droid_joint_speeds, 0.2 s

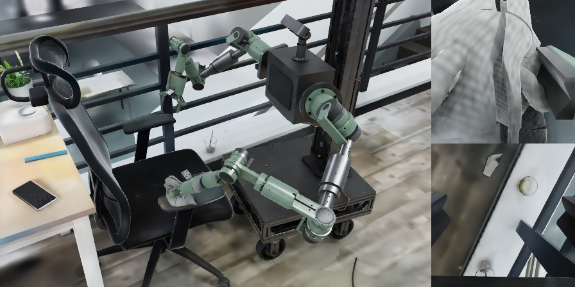R joints 125 -59 -71 -117 44 140 -16, 410 -464 583, 27 -1 -96, 59 -79 17, 75. L joints 39 41 -53 -97 -92 57 22, 571 278 680, 31 -71 -64, -92 -40 1, 45. Camera 854 1477 1718, -28 -78 -56, -94 34 0

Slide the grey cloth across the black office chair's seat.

[0.00, 0.00, 0.00, 0.00, 0.00, 0.00, 0.00, 0.00, 0.20, -0.16, -0.02, -0.47, 0.17, -0.14, -0.34, 0.48]
